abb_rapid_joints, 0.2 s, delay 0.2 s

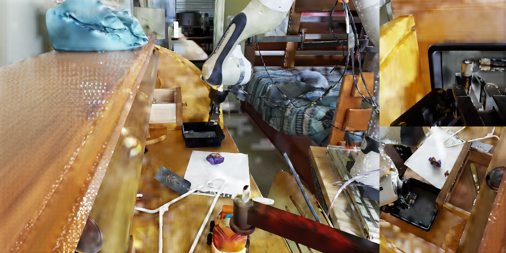R joints 2 32 -26 -123 38 162 -71, 550 -279 74, 21 -11 -97, -28 94 -17, 13. Camera 375 808 512, 22 -89 -39, -97 -24 0
MoveAbsJ [2.0,31.8,-25.6,-122.5,38.1,162.4,-70.6], vmax, fine, tool0;
g_MoveTo 13.2;

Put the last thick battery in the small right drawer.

MoveAbsJ [0.0,30.3,-23.2,-122.9,40.3,163.0,-73.1], vmax, fine, tool0;
g_MoveTo 0.0;
